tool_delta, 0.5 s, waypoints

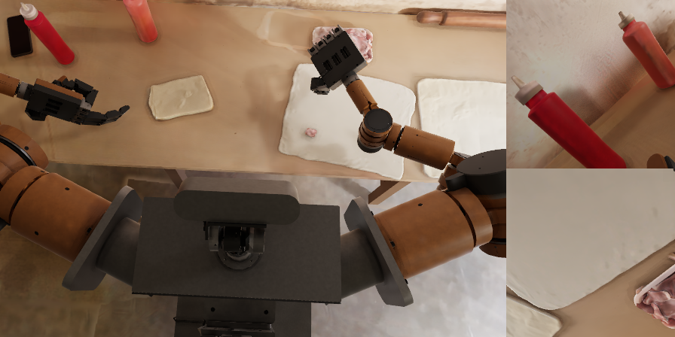R 256 1121 691, 30 94 17, -13 22 -97, 13, tips -95 -80 143, -92 -104 136, -54 -104 135, -37 -90 42, -19 -109 35. L -513 1073 602, 4 36 93, 100 0 -4, 151, tips -94 46 167, -184 208 115, -159 231 111, -37 91 43, -19 109 35. Camera 1189, 1 95 30, 100 -1 0

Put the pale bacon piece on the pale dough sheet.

R470535526500500499499t500500500i500499501m500499500r500500500l500500500 Lt500500500m500500500l500500500
